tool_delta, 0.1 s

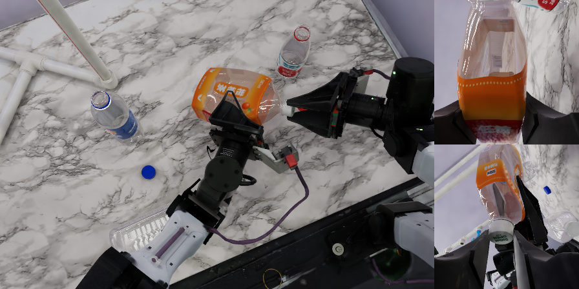R 144 620 219, -88 33 34, 9 83 -56, 29. L 35 657 240, 38 13 92, 26 93 -24, 43. Camera 777, 0 97 24, 100 0 0

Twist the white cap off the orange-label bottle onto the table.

R499496500500500460471 L501500500500501500457
